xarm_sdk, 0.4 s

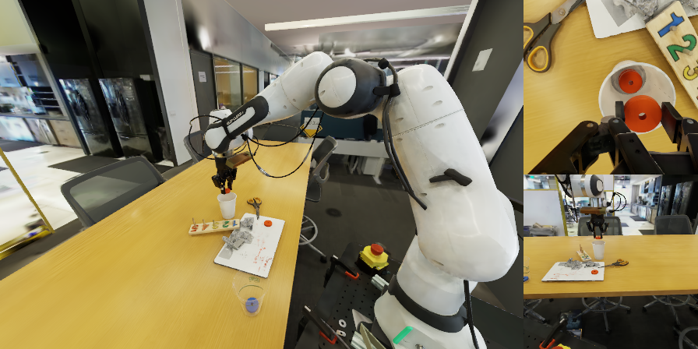R 703 12 147, -1 0 -100, -17 99 0, 37. Camera 106 448 565, 60 -68 -43, -75 -66 0
arm.set_servo_cartesian([702.6, 11.9, 147.0, 179.9, -0.3, -170.4])
arm.set_gripper_position(373)

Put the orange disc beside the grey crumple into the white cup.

arm.set_servo_cartesian([702.2, 11.1, 100.3, 180.0, -0.3, -170.5])
arm.set_gripper_position(0)
